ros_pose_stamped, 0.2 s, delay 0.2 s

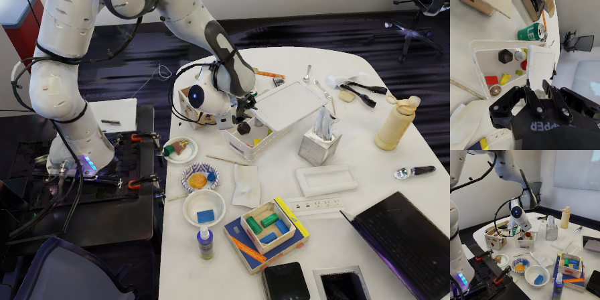R 588 137 197, 62 41 -67, 60 31 74, 37. Camera 353 -753 1087, 9 62 -78, 99 -14 0
pose: {position: {x: 0.5877, y: 0.1374, z: 0.1973}, orientation: {x: 0.459, y: 0.790, z: 0.364, w: 0.179}}
gripper: {position: 0.0372}

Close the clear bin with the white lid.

pose: {position: {x: 0.5954, y: 0.1433, z: 0.1956}, orientation: {x: 0.466, y: 0.782, z: 0.368, w: 0.189}}
